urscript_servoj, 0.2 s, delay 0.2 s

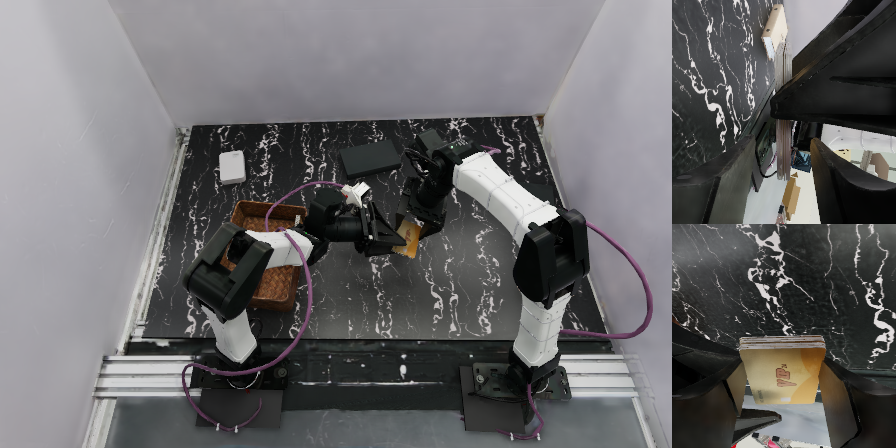R joints 30 110 99 -69 -11 45, 306 -66 143, 5 24 -97, -24 -94 -24, 54. L joints -33 99 45 33 45 -68, 268 -33 140, 17 -95 -25, -6 -26 96, 42. Camera -176 64 966, 51 4 -86, 4 -100 -3
servoj([0.5180, 1.9271, 1.7296, -1.2076, -0.1957, 0.7866]) # right
rq_move(104) # right
servoj([-0.5687, 1.7360, 0.7829, 0.5774, 0.7902, -1.1816]) # left
rq_move(137) # left

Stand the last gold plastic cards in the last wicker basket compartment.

rq_move(142) # right
servoj([-0.5687, 1.7360, 0.7824, 0.5864, 0.7855, -1.1828]) # left
rq_move(136) # left
